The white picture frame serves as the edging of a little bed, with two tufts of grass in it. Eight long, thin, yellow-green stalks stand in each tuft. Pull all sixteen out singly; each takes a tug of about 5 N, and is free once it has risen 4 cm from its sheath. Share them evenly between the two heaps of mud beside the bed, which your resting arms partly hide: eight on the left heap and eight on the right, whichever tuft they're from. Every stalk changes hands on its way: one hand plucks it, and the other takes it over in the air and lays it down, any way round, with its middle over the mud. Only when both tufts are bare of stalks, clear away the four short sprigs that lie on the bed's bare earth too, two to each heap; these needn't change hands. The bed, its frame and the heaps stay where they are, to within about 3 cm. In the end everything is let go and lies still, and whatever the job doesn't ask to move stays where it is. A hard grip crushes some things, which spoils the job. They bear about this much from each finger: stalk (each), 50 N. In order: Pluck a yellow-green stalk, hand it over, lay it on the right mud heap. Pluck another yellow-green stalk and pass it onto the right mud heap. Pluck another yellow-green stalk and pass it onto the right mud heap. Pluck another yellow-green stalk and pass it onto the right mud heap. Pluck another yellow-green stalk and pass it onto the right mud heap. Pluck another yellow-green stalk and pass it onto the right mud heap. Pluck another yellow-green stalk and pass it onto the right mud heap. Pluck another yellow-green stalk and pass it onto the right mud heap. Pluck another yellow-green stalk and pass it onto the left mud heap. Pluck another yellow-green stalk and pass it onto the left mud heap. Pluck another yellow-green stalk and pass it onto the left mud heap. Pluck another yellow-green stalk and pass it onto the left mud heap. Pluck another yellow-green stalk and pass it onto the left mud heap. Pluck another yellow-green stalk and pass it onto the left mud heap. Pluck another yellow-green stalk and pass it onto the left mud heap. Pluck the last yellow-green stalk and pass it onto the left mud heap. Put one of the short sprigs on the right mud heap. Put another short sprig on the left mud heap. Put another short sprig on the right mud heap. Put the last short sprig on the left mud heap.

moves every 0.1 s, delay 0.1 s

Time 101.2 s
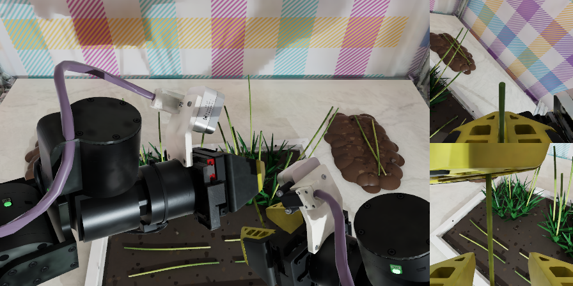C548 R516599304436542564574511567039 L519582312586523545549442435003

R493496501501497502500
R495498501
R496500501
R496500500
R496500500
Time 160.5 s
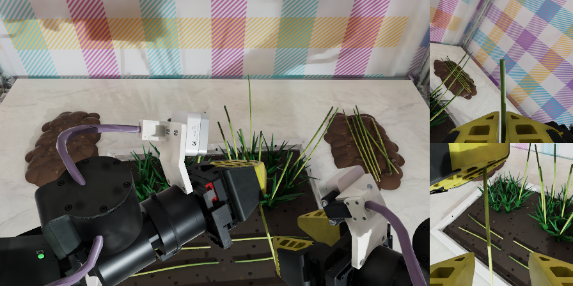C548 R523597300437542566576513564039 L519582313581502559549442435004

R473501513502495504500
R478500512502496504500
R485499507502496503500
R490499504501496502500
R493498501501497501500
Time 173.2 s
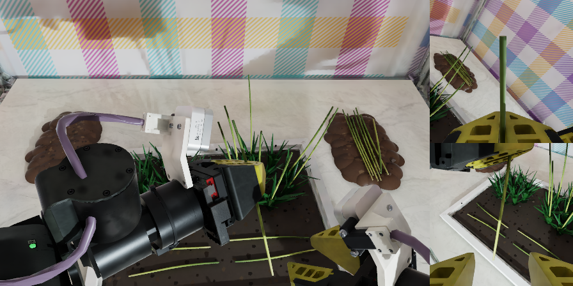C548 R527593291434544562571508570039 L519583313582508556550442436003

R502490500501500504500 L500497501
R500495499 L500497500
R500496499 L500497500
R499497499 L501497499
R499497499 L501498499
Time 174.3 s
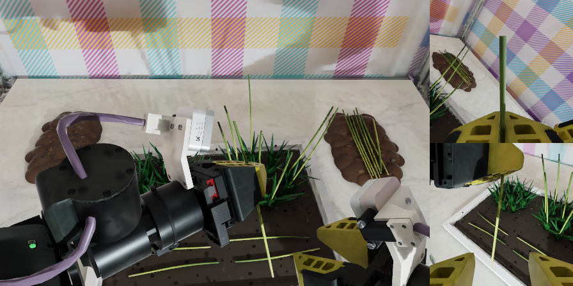C548 R528590291433539563572511569039 L519583312583508555549442435003

L500498501
L500498501
L500498500
R490506508497502502500 L500498500
R481511516494504505500
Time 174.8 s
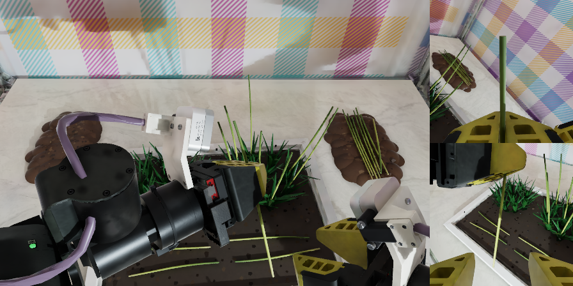C548 R528590291432539563571512569039 L519582312583508555549442435003

R472517522492505506500
R466525523491503506500
R468527520493501504500
R472523518495500504500
R477516514497499504500
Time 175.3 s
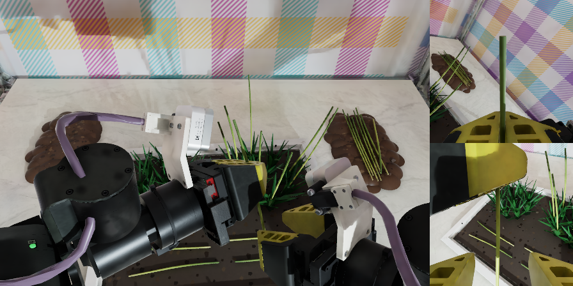C548 R518594301434540564574521564039 L519582312583507556549442435003

R481515513498499503500
R488514508
R494515504
R498514501
R500516500
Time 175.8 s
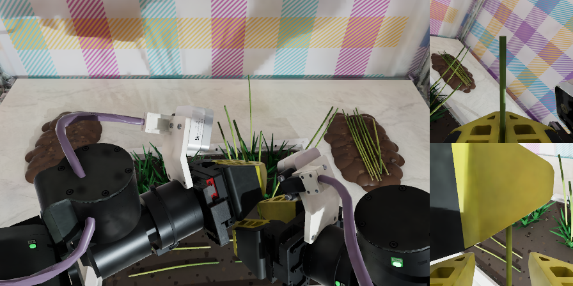C548 R513594304432537563573524565039 L519582312583507556549442435003

R501517501498500497500
R501518500498501496500
R501515500498501497500
R500510500
R500505500
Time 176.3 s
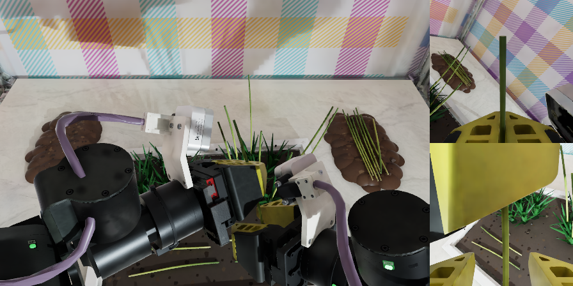C548 R513598304433540562573523564039 L519582312583507556549442435003

hold
hold
hold
R500500500500500500491
R500500501500500500491
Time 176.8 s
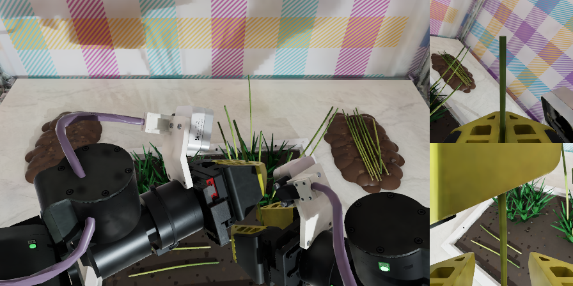C548 R513599304433540562573524564036 L519582312583507556549442435003

R500500501500500499482
R500500500500500499482
R500500499500500500484
R500499500500500500489
R501499501500500500495
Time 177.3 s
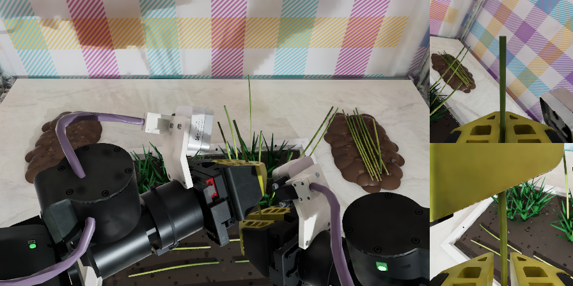C548 R513599304433540562573523564008 L519582312583507556549442435003

hold
hold
hold
R500499499500500500496
hold
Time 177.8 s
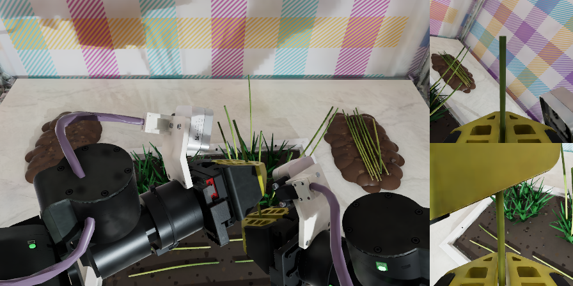C548 R513599304433540563574522564003 L519582312583507556549442435003

hold
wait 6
L500500500500500500518
L500500500500500500518
L500500500500500500513
hold
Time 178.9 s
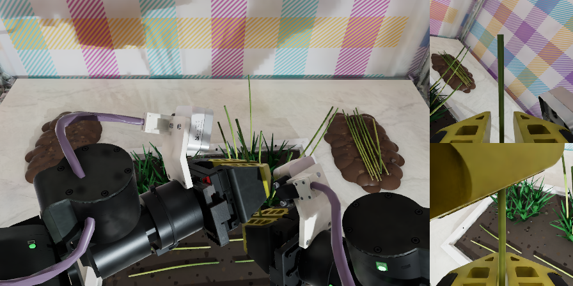C548 R513599304433540562574525563002 L519582312583507555549442435018

hold
hold
R513499508499501497499 L496500498501499502500
R525499516496502495499 L492500496501499504500
R547498527491505493499 L485501491502499507500
R559498531487505491499 L479505489502498511500
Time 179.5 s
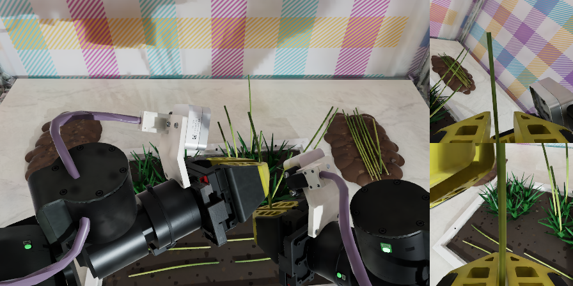C548 R519599309438544565578525558002 L518580312583506556549443434018

R566502529484504489499 L472514485502497516522
R565508523481500488499 L469521483502497519522
R561514521478498488499 L466528482502497523512
R558519522475496488499 L464531482502496525500
R554524525474496489499 L463534482502496526500
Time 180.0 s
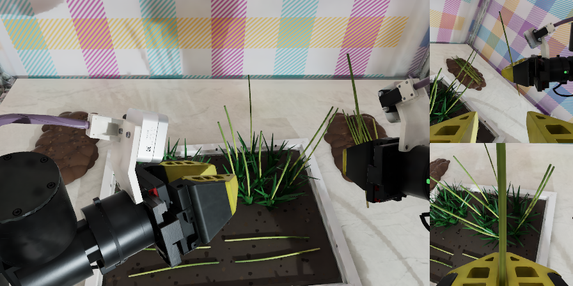C548 R554595330461563567592523533002 L505578305580511559557455431038

R552525528475497490499 L462536482501496526500
R546531534476499490499 L462536484501496527500
R542535541477502490499 L462536485501496527500
R532546547477504490499 L464534486501496525500
R528555550477507488499 L466529487502496524500
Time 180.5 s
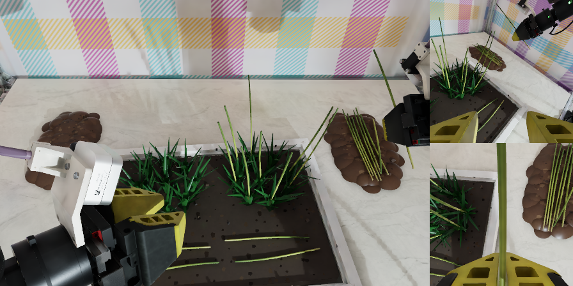C548 R573605351473584548596519521002 L492583297575525562567472431039

R523562550478509487499 L470525489502496521500
R520565550478511487499 L473522492501495519500
R515567540479512487499 L476516495501495515500
R511569530479512488499 L479511497501496513500
R509562511481510490499 L484505499501496509500
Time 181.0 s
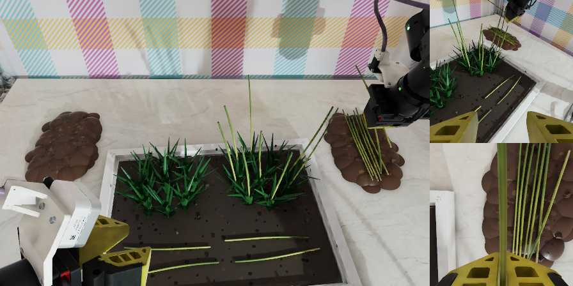C548 R579628375490595531599508507002 L484589292568535564572485432039

R507552500483509491499 L489501500501497507500
R506535491487507494499 L493499500500498505500
R504521491491504496499 L494497501500498503500
R503515490492503497499 L495495501
R502514490493502498499 L495495501
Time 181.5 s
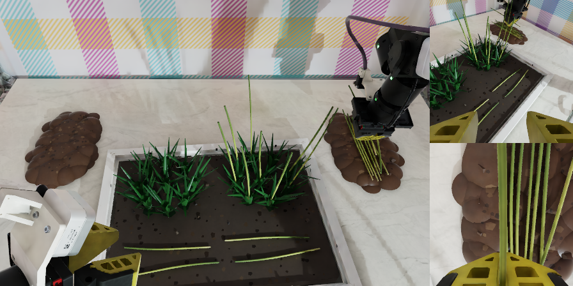C548 R581637378497597523600503500002 L482591292566537565573488433039

R501514490493501498499 L496496501
R501515489492501498499 L498499500
R501515490493501498499
R500512492494500499499
R500506495497500500499
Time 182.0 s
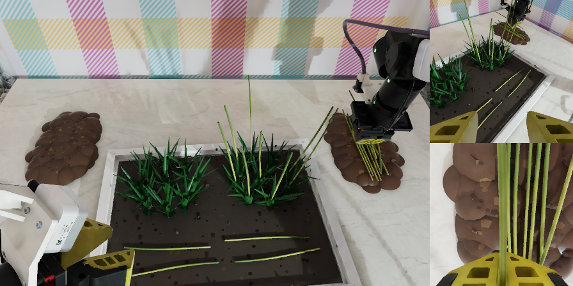C548 R581641376499598518600501499002 L481589292565538566574490434039

R500501498
hold
hold
hold
hold
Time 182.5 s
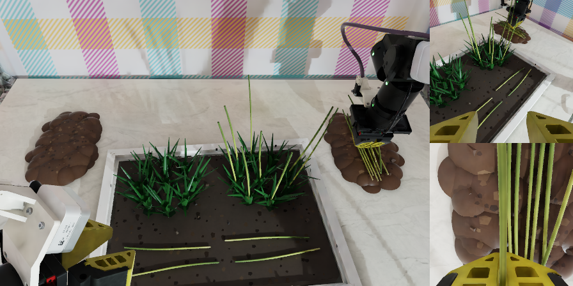C548 R581641375499599517600501499002 L481590292565538566574490434039

hold
R500503500
R500507500
R500512500
R500516499
R500519498
R500519501
R500515503501500500519
R500512503501500500519
R500509502501500500513
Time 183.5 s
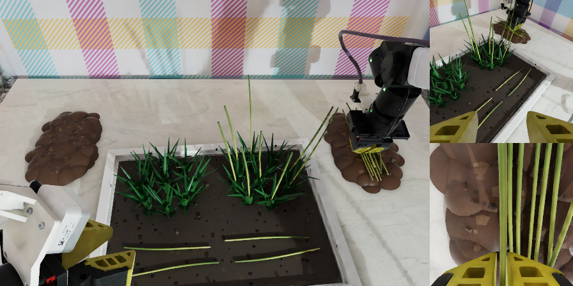C548 R581644374499599515600501499013 L481590292565538566574490434039

R500509502
R500509502
R500509502
R499494501506497501500
R499477500511495503500
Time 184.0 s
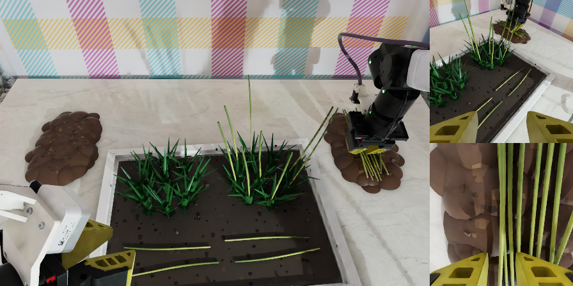C548 R581646375500599516600501499019 L481590292565538566574490434039

R495456489520489506500
R491435479528484508500
R484425463535481511517
R480419461543480512517
R470429456545479512508
